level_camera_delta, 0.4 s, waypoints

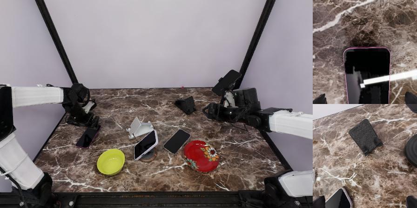R 257 490 512, -35 58 73, 92 37 15, 95. L -360 575 512, 1 98 20, 97 3 -22, 94. Camera 635, -1 65 76, 100 2 0

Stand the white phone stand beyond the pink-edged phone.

R500500500 L548446485508527491501
